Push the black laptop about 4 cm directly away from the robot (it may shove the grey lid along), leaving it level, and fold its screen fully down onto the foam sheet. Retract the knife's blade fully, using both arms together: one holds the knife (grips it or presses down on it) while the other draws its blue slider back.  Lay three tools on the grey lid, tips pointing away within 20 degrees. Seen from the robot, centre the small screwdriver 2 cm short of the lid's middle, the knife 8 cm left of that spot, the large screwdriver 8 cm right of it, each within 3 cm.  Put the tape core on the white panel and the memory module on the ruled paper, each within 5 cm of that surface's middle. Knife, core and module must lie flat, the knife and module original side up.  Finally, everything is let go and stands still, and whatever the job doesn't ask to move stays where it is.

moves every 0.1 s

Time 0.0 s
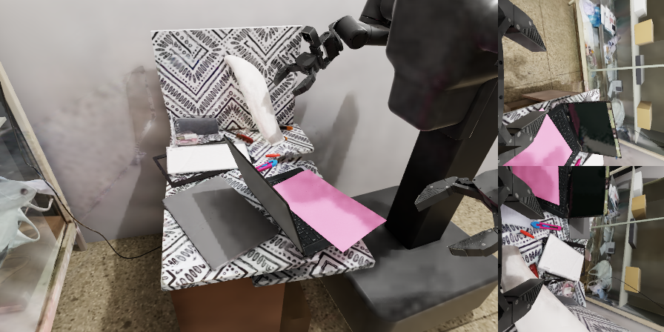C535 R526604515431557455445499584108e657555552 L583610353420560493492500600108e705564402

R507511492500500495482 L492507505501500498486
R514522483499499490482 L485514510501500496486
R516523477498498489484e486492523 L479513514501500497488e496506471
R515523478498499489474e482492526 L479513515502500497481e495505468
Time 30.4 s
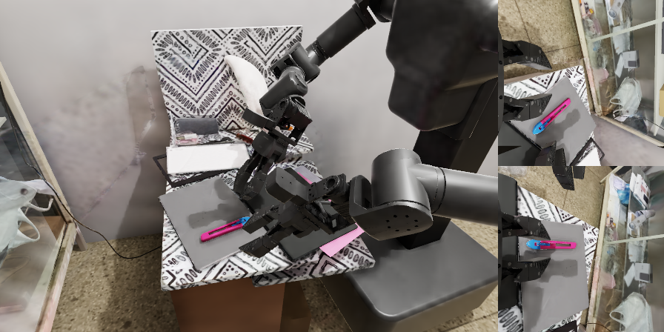C535 R493634407450580466452507588036e545576510 L497630364432572515511490599050e622570339

L499487497499501503500
L498489498
L496490500
L495490501
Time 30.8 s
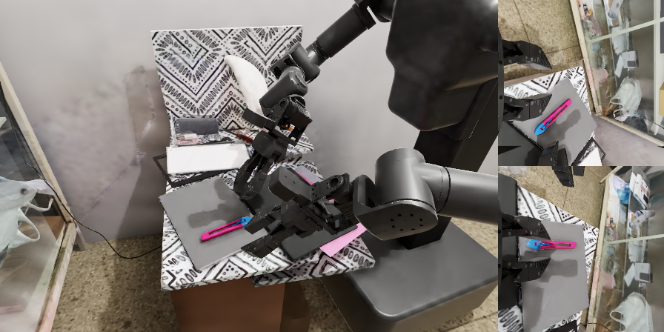C535 R493634407450580466452507588036e545576510 L498629364432572514512492599050e624570338

L495490501
L495490501
L495490500
L496493500
L497495500
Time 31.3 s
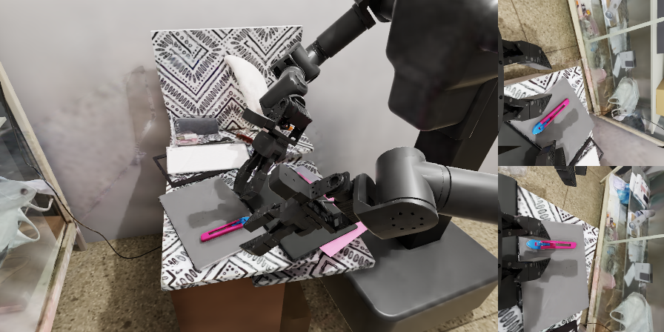C535 R493634407450580466452507588036e545576510 L497627364431571514512492599050e624570338

L498496500
L499498500
hold
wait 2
R502501501e502502501
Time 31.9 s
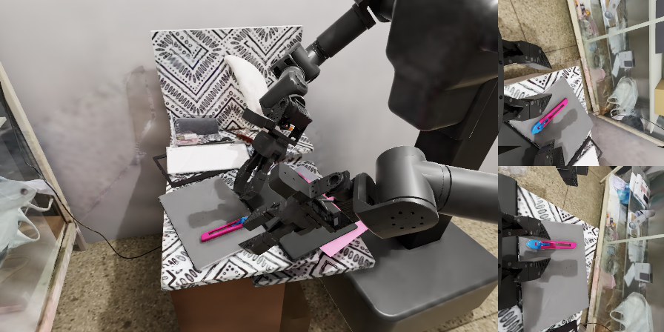C535 R494634407450580466452507588036e546577510 L497627364431570515512491599050e623569338

R508504504499501498500e507507505
R515509510498501496500e513513510
R521513517498502495500e521519516
R525515525498503494500e528523521
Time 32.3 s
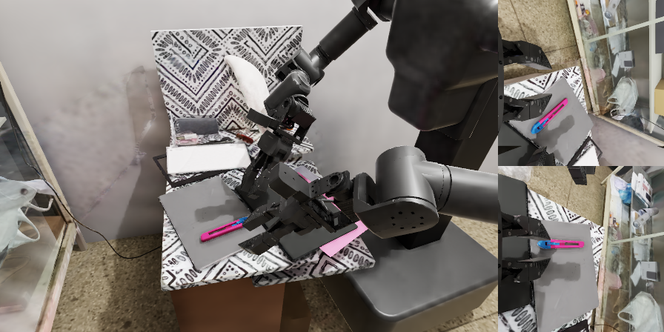C535 R500637412454581465455512588036e552582515 L497626364431570515512491599050e623569338

R528516532498504494500e535525525
R526517542499506494500e541524530
R526517552500508495500e546522533
R524516562502509496500e551518536
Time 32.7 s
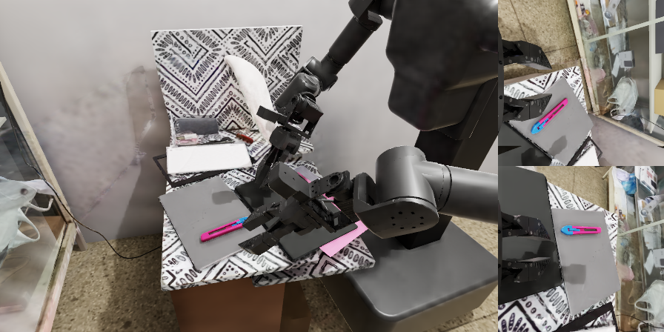C535 R509642430456584469464515592036e568591527 L497626364431570515512491599050e623569338

R524515570504509497500e554512538
R522512576506509499500e554506539
R521509580508509500500e553500539
R521505581510508501500e551494537
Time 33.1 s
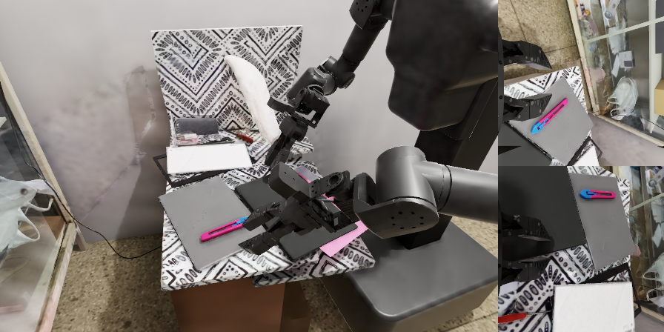C535 R517646460453587482475507597036e588593541 L497626364431570515512491599050e623569338

R521501578511507502500e547489534
R520497572511506502500e542486531
R518494563510505502500e535485526
R514493552509503502500e528485521
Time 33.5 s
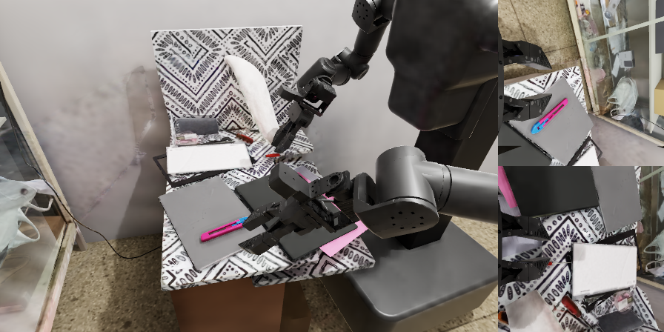C535 R524644487450586498483492598036e603588553 L497626364431570515512491599050e623569338

R511494538508502502500e520488515
R507496523505501501500e511493508
R503499509e505497503
R500500503
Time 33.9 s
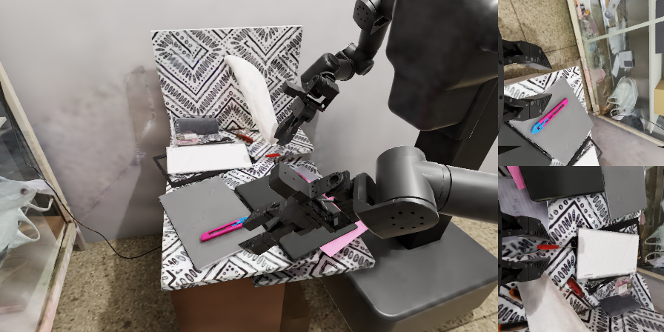C535 R526643495449586504484486598036e608585556 L497626364431570515512491599050e623569338

hold
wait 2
R499514499
R498529499
R497533501
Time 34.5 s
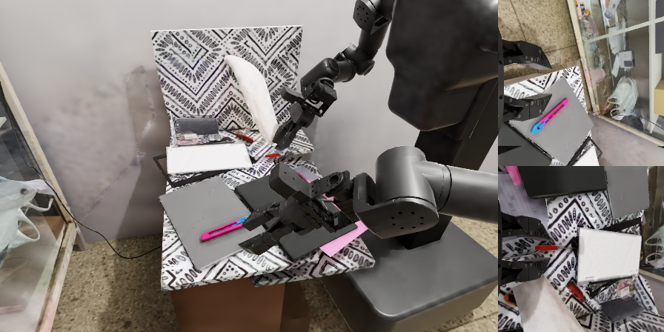C535 R525649495448586503484486598036e608585556 L497626364431570515512491599050e623569338

R495529501
R492520501
R493515501
R496508500500500500465
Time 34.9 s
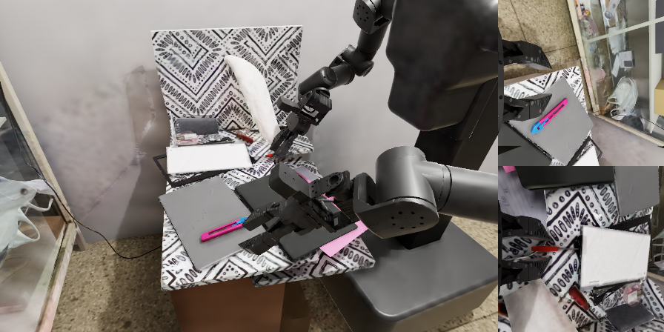C535 R523657495449586503484486598031e607586555 L497626364431570515512491599050e623569338

R498503500500500500465
R498488497500500500474
R498475495500501500490
R495467491500501501489
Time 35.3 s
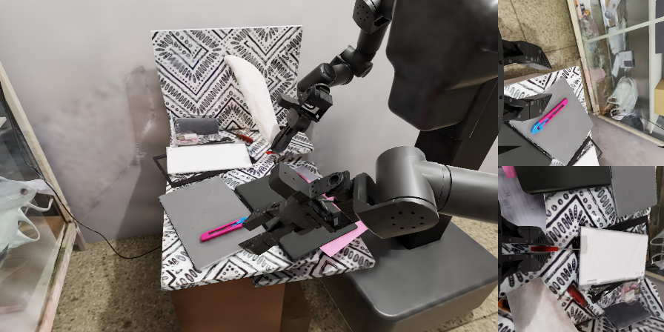C535 R523651494450586504484486598012e606587554 L497626364431570515512491599050e623569338

R494467489500500501489
R494475490
R494482492
R497491496
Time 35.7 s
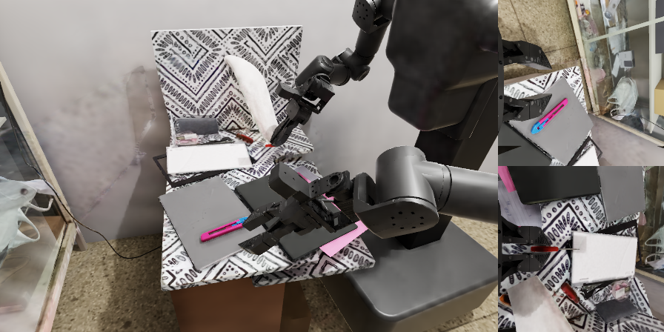C535 R522643491449586504484486598012e603589551 L497626364431570515512491599050e623569338

R498496498e503503496
Re504502497
hold
hold
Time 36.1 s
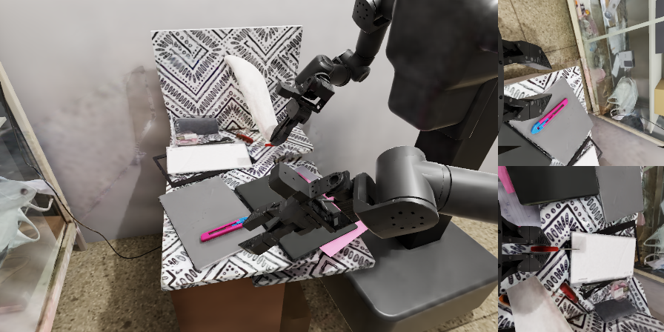C535 R522642491449586504484486598012e603590549 L497626364431570515512491599050e623569338

hold
R492499487498498500490
R485499473496497499490
R481499466496496499490
R487499479498498500490
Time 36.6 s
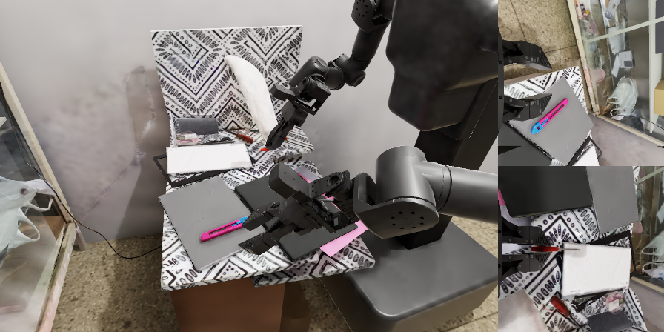C535 R517642482450586498480490597012e597593544 L497626364431570515512491599050e623569338

R488498479498497500490
R485499473497496499490
R481498467496496499490
R487499479497498499490e488506481
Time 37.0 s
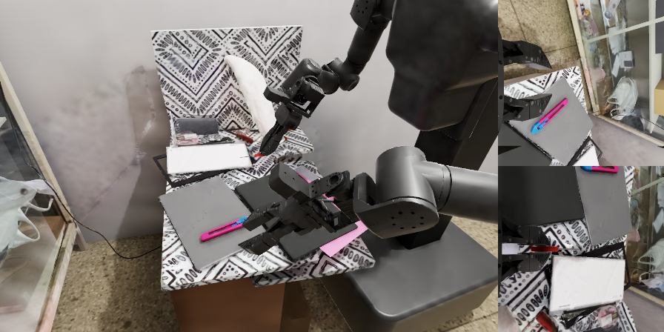C535 R511641472451587493475494597012e590595538 L497626364431570515512491599050e623569338

R488499479497497499490e488505481
R484499473497497499490
R480497467496496499490
R488498479497497499490
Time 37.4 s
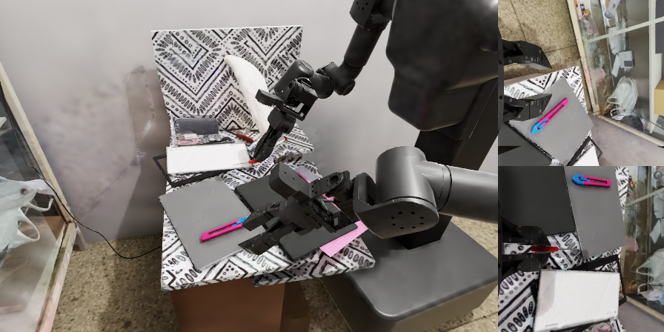C535 R506641462453587486471499596012e583596530 L497626364431570515512491599050e623569338

R488499480498498499490
R485500473497497499490
R481498466496496499490e473495485
R488498480498497500490e480495494
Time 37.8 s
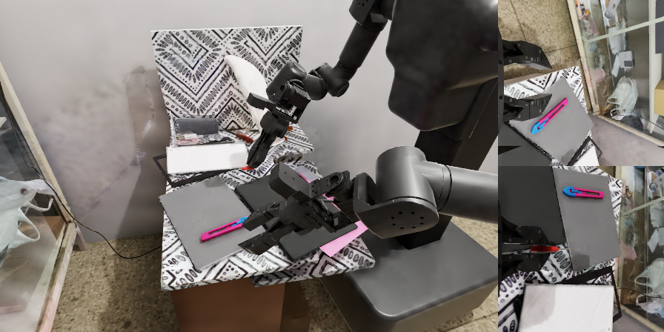C535 R500640452455587481467504594012e576595524 L497626364431570515512491599050e623569338

R488498480498497500490
R485500474497497499490
R480498467497496499490
R487498480498497499490
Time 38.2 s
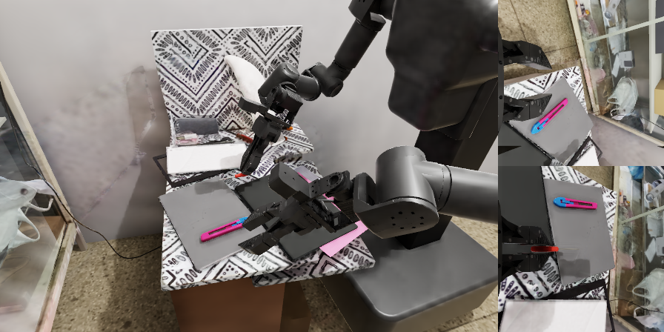C535 R495640442457587475462508592012e569593519 L497626364431570515512491599050e623569338

R488498480498498499490e480491494
R485501474497497499490e477488491
R481500469497496499490
R481506471498497499490
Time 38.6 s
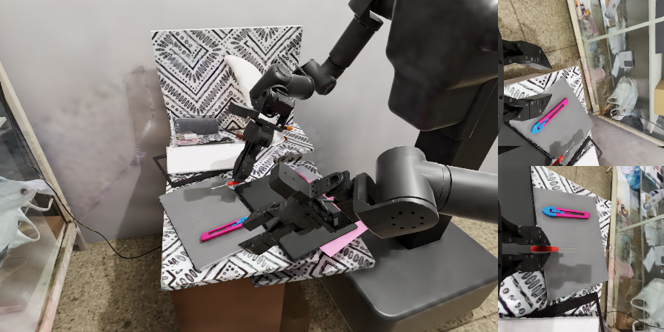C535 R490640433459586470459512590012e562590516 L497626364431570515512491599050e623569338

R482511470498497500490
R487511478
R490517481
R489524480e486489487
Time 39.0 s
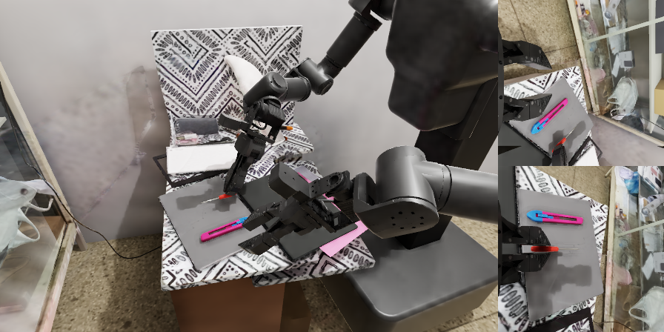C535 R484647421460585467457514589012e557586508 L497626364431570515512491599050e623569338

R493522485e487490491
R494517494
R496517498
R499512499500500499520
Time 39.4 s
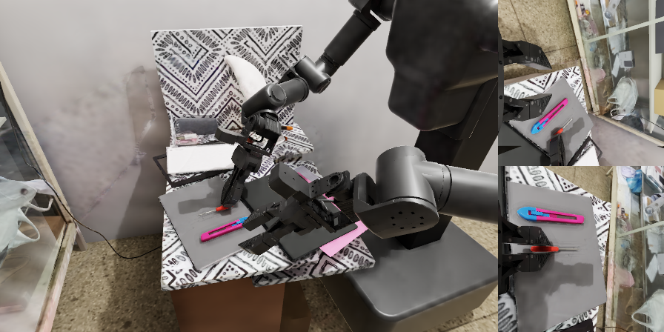C535 R482654418460586467457514589013e554584505 L497626364431570515512491599050e623569338

R500505500500500499520
R499500500500500500517
R500500500500500500507
hold
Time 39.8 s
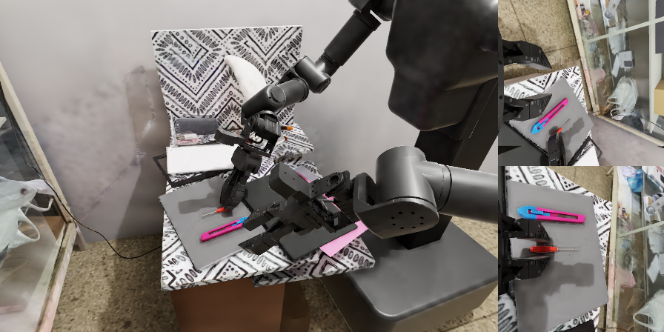C535 R482654418460586467457514589030e554584505 L497626364431570515512491599050e623569338

hold
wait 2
R500482502
R501463504
R500456511499500501515
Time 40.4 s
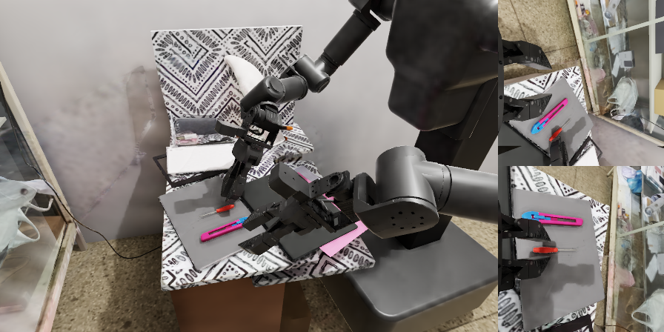C535 R483646419461586467457514589032e553584507 L497626364431570515512491599050e623569338

R501461518499500501515e494496523
R502475518500500501512e495496521
R500483513501500501505
R501491505
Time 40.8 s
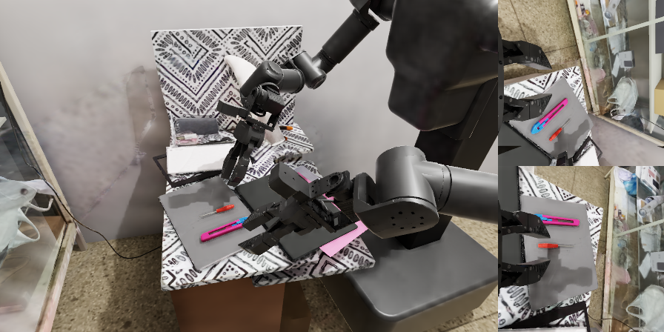C535 R484636425461586467457514589045e552583513 L497626364431570515512491599050e623569338

R500497502
hold
hold
R497499504500502501500e502502501
R487496512500507503500e507506500
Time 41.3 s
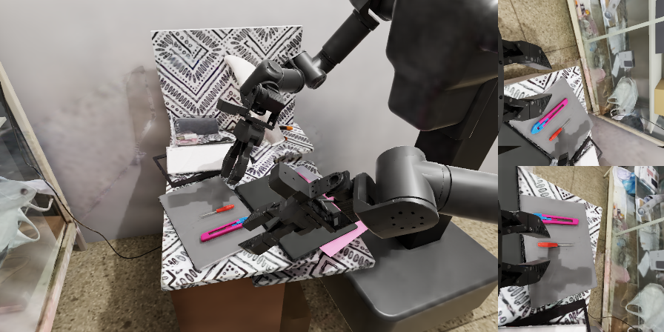C535 R482635426459585468459513590045e553583513 L497626364431570515512491599050e623569338

R475493526500514505500e514511499
R467492543500521506500e521516498
R464496565502527507500e527519498
R468502589504533506500e533521499
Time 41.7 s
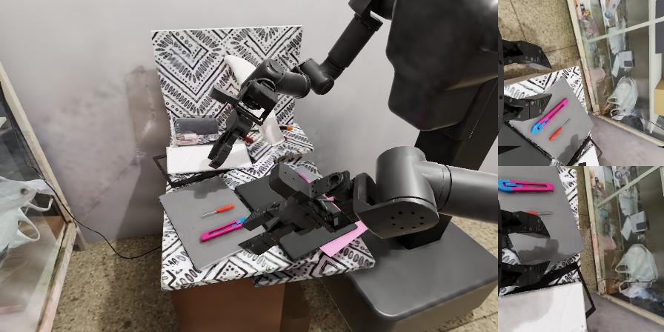C535 R468632448443581487489507599045e561589513 L497626364431570515512491599050e623569338

R479509612506537503500e537521500
R496516629509539501500e539519501
R515520637511540499500e540517502
R533522632512537497500e539514502
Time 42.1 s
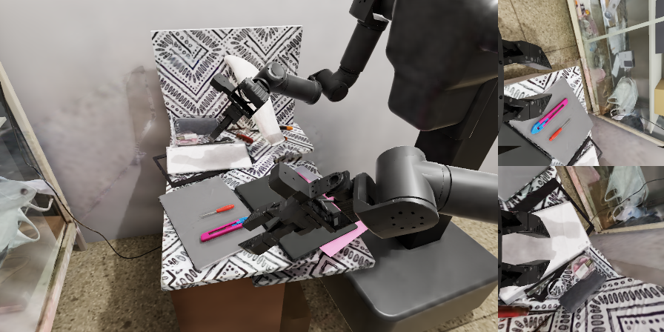C535 R467638500446578531542493591045e575596513 L497626364431570515512491599050e623569338

R543519616512532496500e535511502
R542513590510525496500e528508502
R530508554506515498500e518504501
R513503521502506499500e509502500
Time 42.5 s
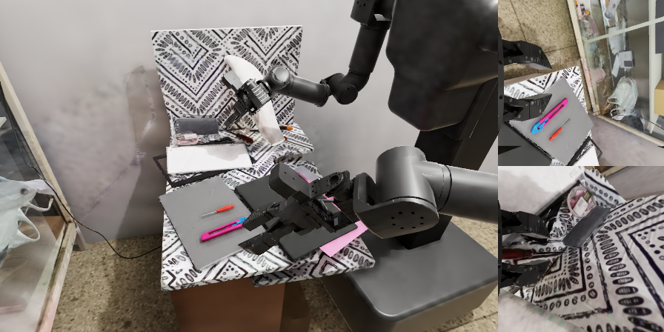C535 R481642531461575554566481573045e584599513 L497626364431570515512491599050e623569338

R504501504
hold
hold
hold
R501513505501500496485
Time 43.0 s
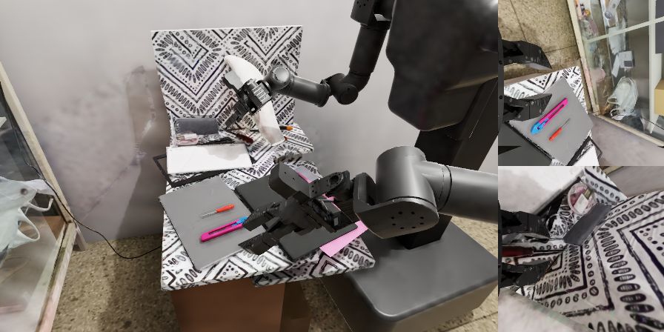C535 R481643531463575554566480573044e584599514 L497626364431570515512491599050e623569338

R502526511502499493485
R500530514502499494487
R497525514502500497494e492497517
R496518511e493497518
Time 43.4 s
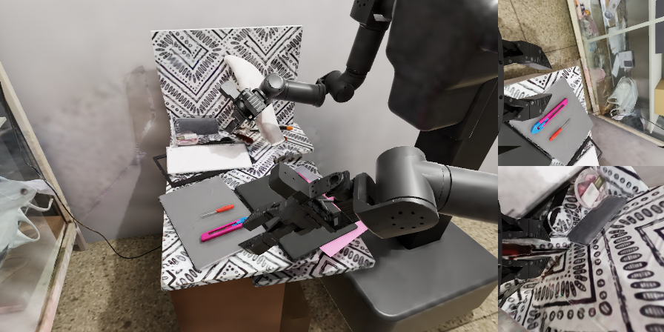C535 R480653536467576556564475573030e582598517 L497626364431570515512491599050e623569338

R496513511
R498509506500500499471
R499505504500500500471
R497489498500500501480
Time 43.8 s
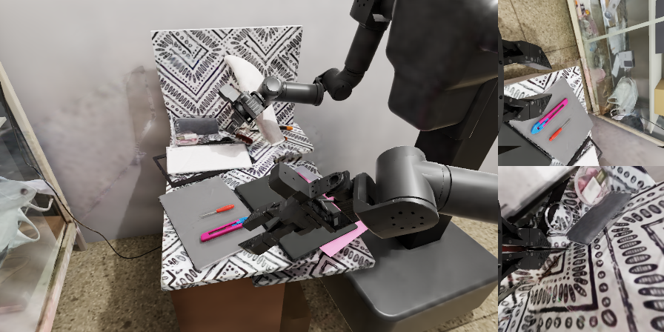C535 R480655538467576556564474573006e580597520 L497626364431570515512491599050e623569338

R498475493e497498506
R495467486499500504500e499499504
R493467484499499507500
R496477486499499506496
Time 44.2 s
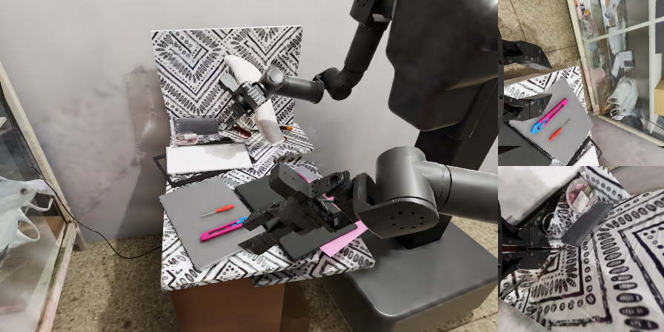C535 R478644533463575555565479573006e580597520 L497626364431570515512491599050e623569338

R499486489499500504496
R500493495
R500497498
hold
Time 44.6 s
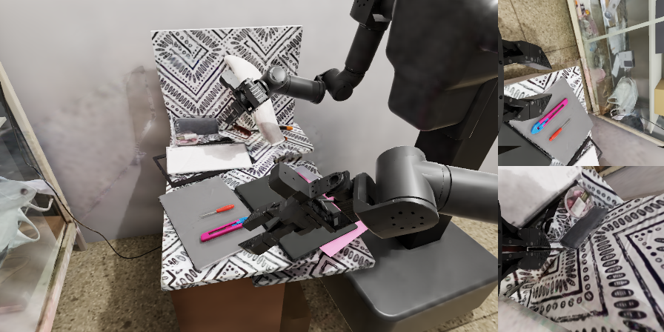C535 R478641531461575554566481573006e581598519 L497626364431570515512491599050e623569338

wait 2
R497500485498494500496
R493499470497489500496
R492499465496487500496
R492498465496487500496
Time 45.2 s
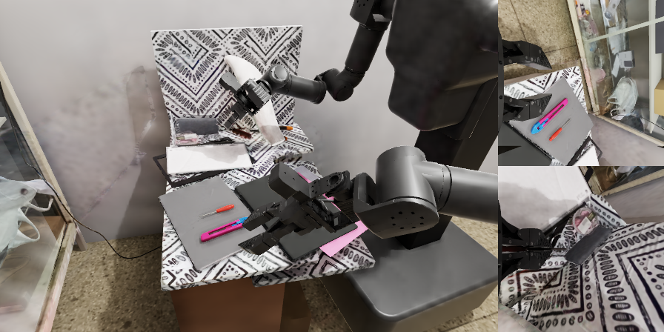C535 R476641519455577545555484582006e581598519 L497626364431570515512491599050e623569338

R491497465496487500496
R491498465496487501496e493497508
R491497465497487501496e492496510
R492498465497487500496
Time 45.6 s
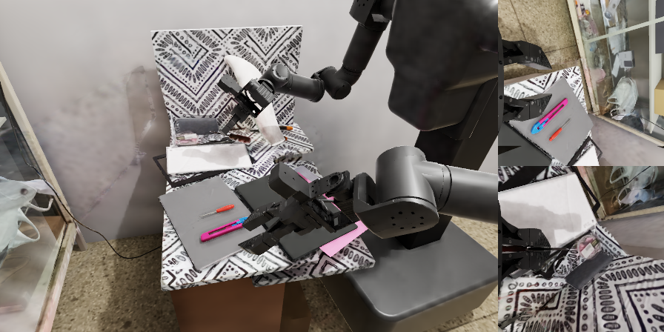C535 R473641505447579531539489592006e578597521 L497626364431570515512491599050e623569338

R492498464496487500496
R492499466496487500496
R492499465497487500496
R492499466497488500496e486494507
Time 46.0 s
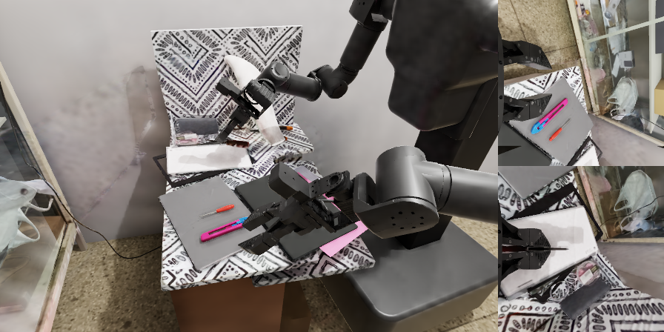C535 R470640490443581517521495598006e575595521 L497626364431570515512491599050e623569338

R492499465496487500496e485493509
R491499466497487501496
R493499466497488501496
R493499466497488500496
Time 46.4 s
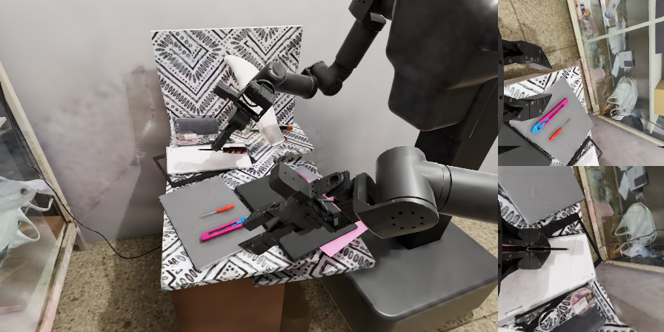C535 R468640477441581503505500600006e570593523 L497626364431570515512491599050e623569338

R492499466497487500496
R491498467497487500496e481490503
R491498467497487500496e481489502
R491498466496487501496
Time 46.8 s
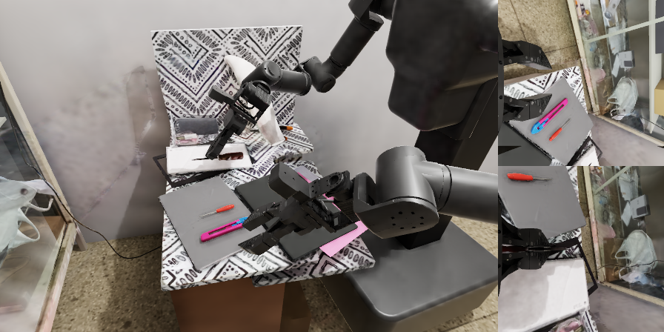C535 R465639461442580486484506599006e563589522 L497626364431570515512491599050e623569338

R492498467497488501496
R492499468497488500496
R491499466497488500496
R491499469497489500496
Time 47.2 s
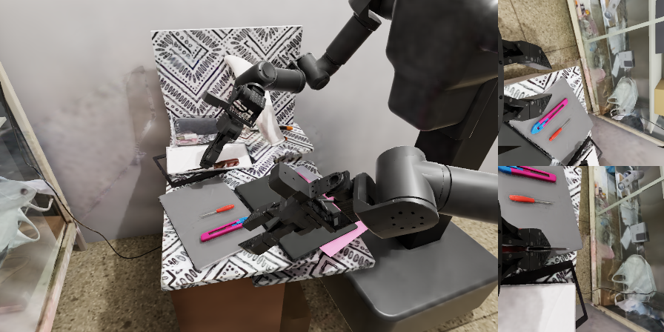C535 R462639446446579471467512594006e556586519 L497626364431570515512491599050e623569338

R492505468498490500496
R492511469498491501496
R495511474499494500496
R495517479
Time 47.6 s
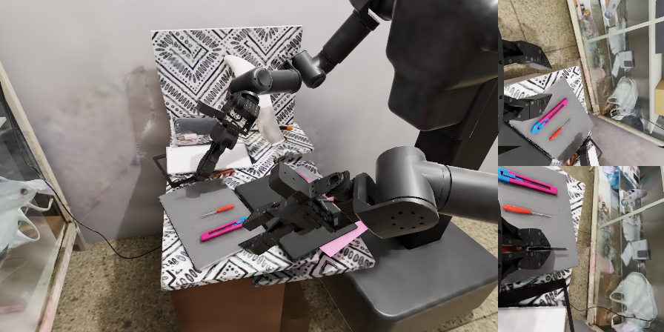C535 R460643435449578464458514590006e552583514 L497626364431570515512491599050e623569338

R494523477
R497524480
R499521488
R498518494e496496495
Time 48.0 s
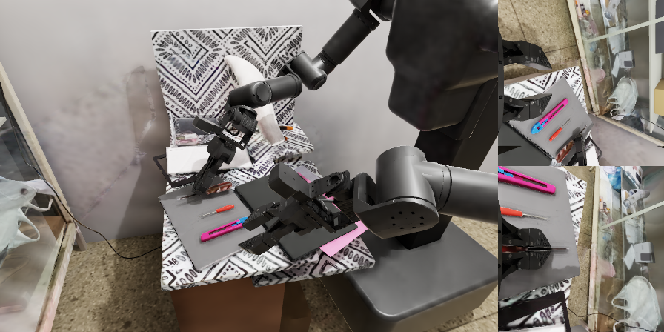C535 R458651428449578464457514589006e551582507 L497626364431570515512491599050e623569338

R500512498500499500518e497497500
R499505501500499500518
R498501503500500501515
R499501502500500500506
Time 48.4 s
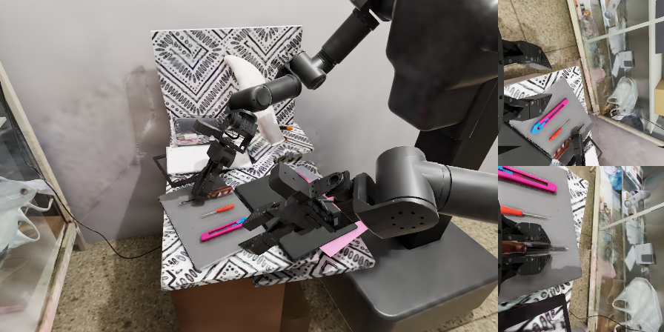C535 R458653428449578463457514589021e550581507 L497626364431570515512491599050e623569338

R500501502
hold
hold
hold
R500482503
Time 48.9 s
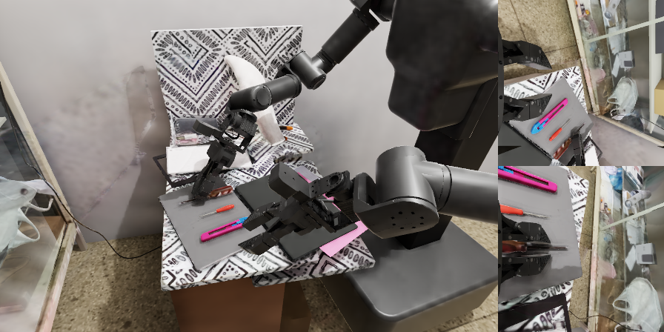C535 R459653428450578463457514589022e550581508 L497626364431570515512491599050e623569338

R501463504
R500455510499500501524
R503461517499500501524
R502474517500500501518
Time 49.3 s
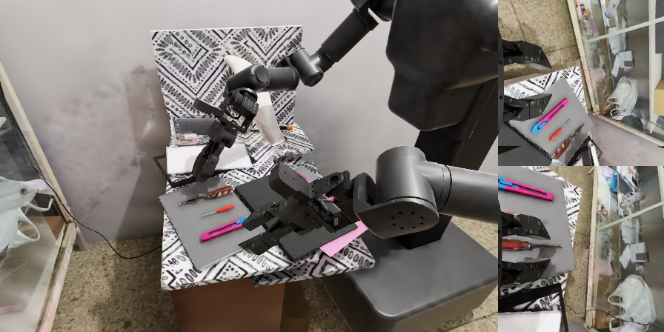C535 R459638433450578463457514589041e549580514 L497626364431570515512491599050e623569338

R502483511500500501507
R502492504
R501497502
hold
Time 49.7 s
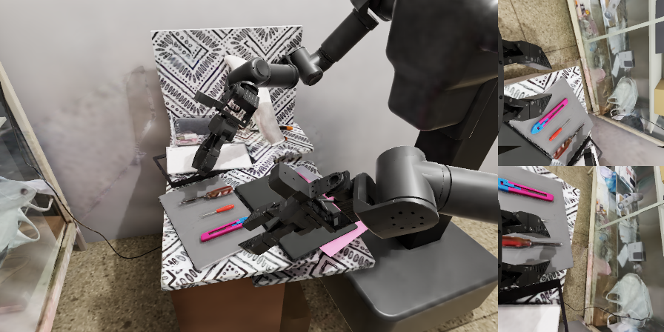C535 R460635435449578463457514589045e550581516 L497626364431570515512491599050e623569338

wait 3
R496499503500503501500e501501499
R483496514499511503500e505504498
R470494531497521505500e510509497
R462495553497530506500e514512497
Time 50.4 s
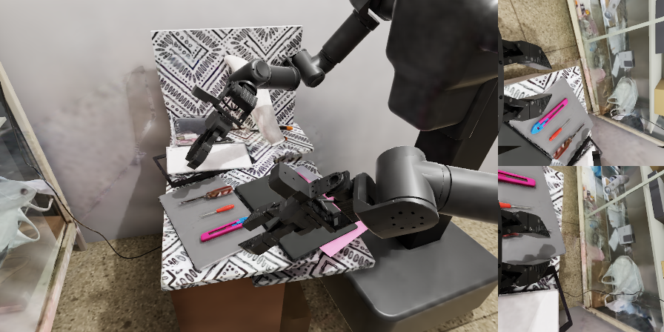C535 R453632442440575471470514595045e551582516 L497626364431570515512491599050e623569338

R465500576497538505500e518515498
R476507594497544503500e521516497
R494516608498547500500e523516498
R514523611498547497500e524515498
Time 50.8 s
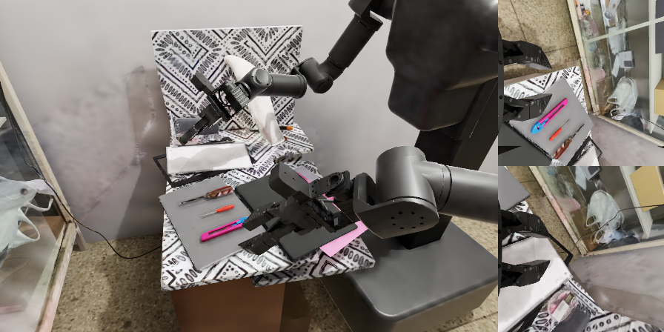C535 R442634485431571515537517591045e560589515 L497626364431570515512491599050e623569338

R530527605499544495500e523514498
R540528589499538495500e521512499
R539523567499529495500e517509500
R528516539500518496500e511505499
